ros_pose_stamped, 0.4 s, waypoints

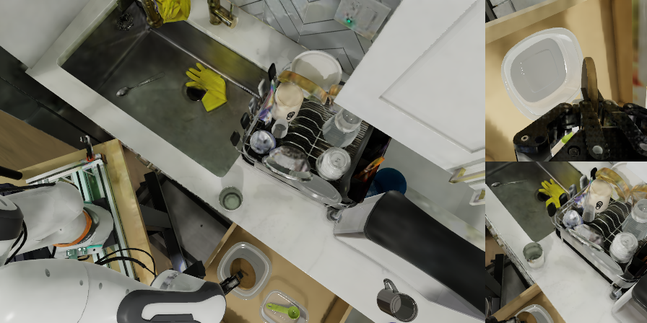R 413 -319 195, 59 12 -80, 77 22 60, 11. Camera 473 -203 1171, 8 22 -97, 94 -34 0
pose: {position: {x: 0.4134, y: -0.3188, z: 0.1949}, orientation: {x: 0.578, y: 0.751, z: 0.241, w: 0.210}}
gripper: {position: 0.0106}

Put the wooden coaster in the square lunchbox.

pose: {position: {x: 0.4305, y: -0.3238, z: 0.1377}, orientation: {x: 0.581, y: 0.758, z: 0.235, w: 0.181}}
gripper: {position: 0.0003}
